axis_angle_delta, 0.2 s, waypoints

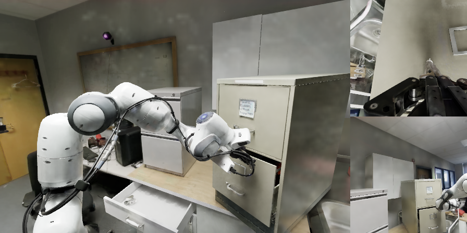R 577 -450 398, 54 -43 -73, 61 79 -1, 0. Camera -171 -547 806, 81 53 -24, 54 -84 -4

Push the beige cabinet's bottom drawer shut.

position: 4.4 -1.3 0.5; rotation: -0.34 -0.90 0.25 2.7; gripper: 0.1
